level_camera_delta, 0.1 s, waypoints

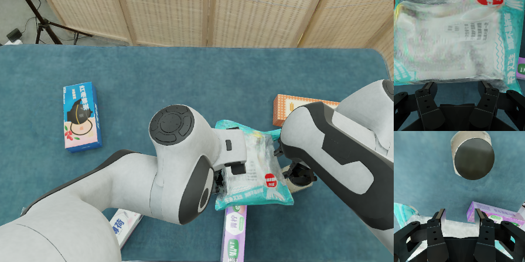R 219 695 180, -29 95 -8, 20 -2 -98, 44. L 64 699 165, 29 96 2, 8 0 -100, 63. Camera 852, 1 93 36, 100 -1 0

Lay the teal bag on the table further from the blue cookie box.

R570480480502497502501 L580480490500501498500
